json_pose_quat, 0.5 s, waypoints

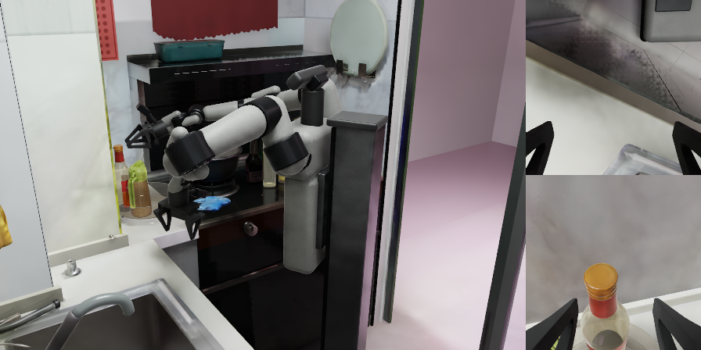R 710 -22 263, 62 71 -34, 76 -66 0, 57. L 356 173 96, 4 -1 -100, -100 3 -4, 89. Base. Camera -451 1158 725, 45 -83 -34, -88 -48 0
{"right": {"position": [0.710, -0.022, 0.263], "rotation": [0.237, -0.743, -0.341, -0.525], "gripper": 0.057}, "left": {"position": [0.356, 0.173, 0.096], "rotation": [0.009, -0.697, 0.717, -0.017], "gripper": 0.089}, "base": [0.000, 0.000, 0.000]}

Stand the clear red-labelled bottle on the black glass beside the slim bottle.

{"right": {"position": [0.732, 0.016, 0.248], "rotation": [0.243, -0.741, -0.344, -0.522], "gripper": 0.055}}
